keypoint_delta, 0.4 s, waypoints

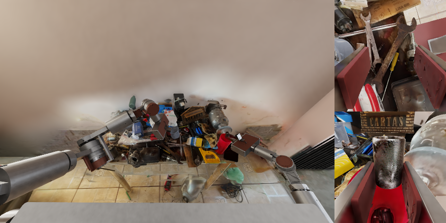R 429 679 473, -46 41 79, 84 -9 53, 22. L 4 673 467, 40 91 -10, -25 1 -97, 41. Base. Camera 881, 0 68 73, 100 1 0

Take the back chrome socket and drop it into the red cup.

R499513500514497509490499493 L501500500498500495501500504 B500500500
